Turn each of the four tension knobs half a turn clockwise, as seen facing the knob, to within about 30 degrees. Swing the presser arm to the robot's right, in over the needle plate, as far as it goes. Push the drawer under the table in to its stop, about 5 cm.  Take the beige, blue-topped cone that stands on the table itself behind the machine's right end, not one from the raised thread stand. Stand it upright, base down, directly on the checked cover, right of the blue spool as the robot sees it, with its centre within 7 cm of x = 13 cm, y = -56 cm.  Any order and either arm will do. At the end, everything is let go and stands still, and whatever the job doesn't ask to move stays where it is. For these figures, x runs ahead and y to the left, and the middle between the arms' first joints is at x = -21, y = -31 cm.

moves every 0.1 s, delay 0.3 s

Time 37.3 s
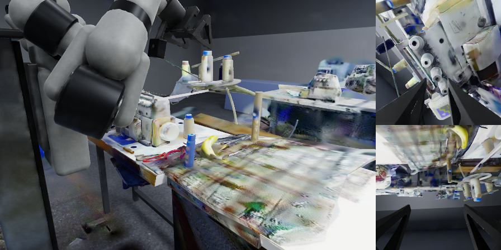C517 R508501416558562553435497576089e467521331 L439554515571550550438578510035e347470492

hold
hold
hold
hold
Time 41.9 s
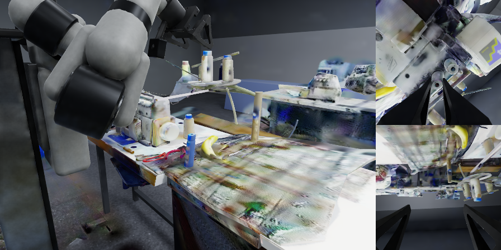C517 R508501416558562553435497576089e467521331 L442555519548549573482425563019e359465495

L501500501520513520500
L501500501520513520500
L501499501519513520500
L502499501519513520500
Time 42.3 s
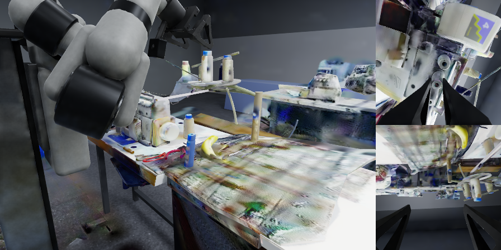C517 R508501416558562553435497576089e467521331 L442555519548543577515410540019e368464499

L502499501519513520500
L501499500518512519500
L502498501517511516500
L502498501513509512500
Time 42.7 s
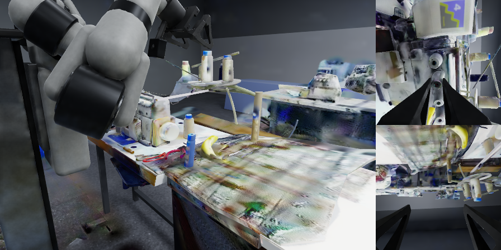C517 R508501416558562553435497576089e467521331 L442555519550536579546412510019e380466502

L502498501509506509500
L502498501505504505500
L500499501503502502500e506498498
L502497501
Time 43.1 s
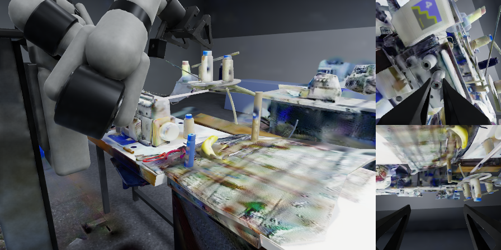C517 R508501416558562553435497576089e467521331 L442555519553531579561422489019e388468503

L501499501
hold
hold
L501499501500500500517
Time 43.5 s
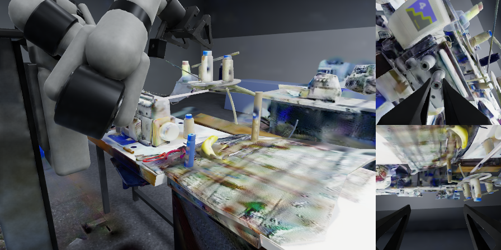C517 R508501416558562553435497576089e467521331 L442555519554530579563423487019e390468503

L501499501500500500517
L500500501500500500512
hold
L500499502
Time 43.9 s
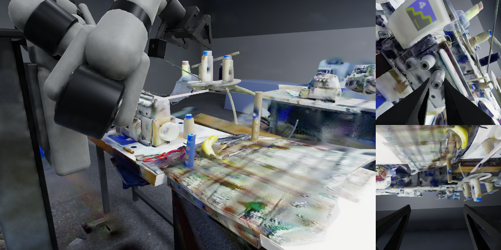C517 R508501416558562553435497576089e467521331 L442555518554531578563423487033e391468503

L501498501
hold
L495498497497498496500
L491496493494496493500
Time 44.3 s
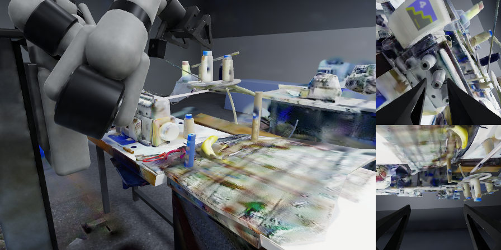C517 R508501416558562553435497576089e467521331 L442555519554531578563423487035e390468503

L489496491493495493500
L489496492493494492500
L488495493493493491500
L488495493494494492500
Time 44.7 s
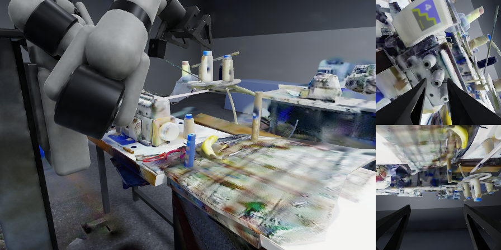C517 R508501416558562553435497576089e467521331 L440554517553531579558419494035e386466502

L493497496486491485500
L497499498479486476500
L497498501472481469500
L496500500468479466500
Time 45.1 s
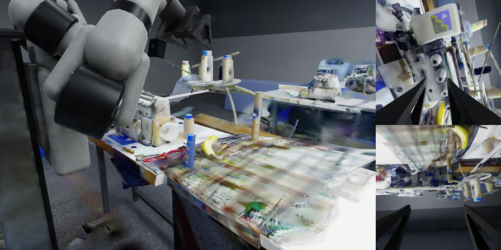C517 R508501416558562553435497576089e467521331 L437553515550535579545411511035e376464500

L497497501467477464500
L496499500467477464500
L496500500467477464500
L495503499466477465500
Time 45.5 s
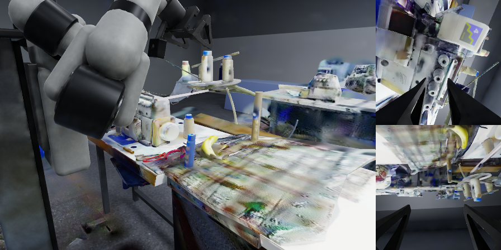C517 R508501416558562553435497576089e467521331 L437553515548546575492417556035e357463493

L496502501466477465500
L495503502466477465500
L495503502466478465500
L496504501466478466500
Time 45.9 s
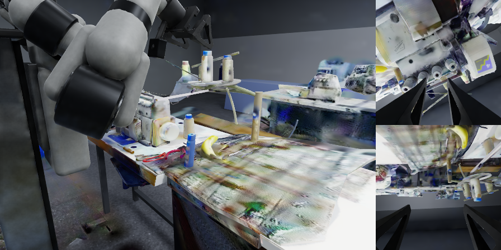C517 R508501416558562553435497576089e467521331 L438552513554554565440471574035e345465486

L496504501468479468500
L497504499470481469500
L495503500480487480500
L494502503491493491500
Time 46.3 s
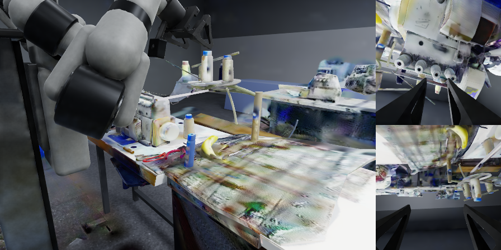C517 R508501416558562553435497576089e467521331 L437552515563554556423540549035e344467486

L494500506495496495500
L495499506496497495500
L495500506496497496500
L496502503497497497500
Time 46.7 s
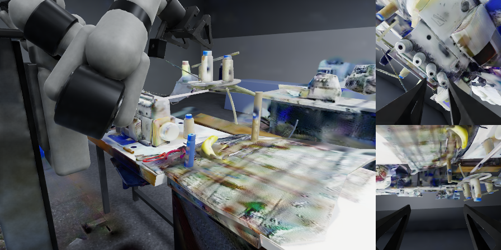C517 R508501416558562553435497576089e467521331 L435553516567551554428563530035e345468488

L497502504497497497500
L497503504496497497500
L497501506497497496500
L497502505497497497500
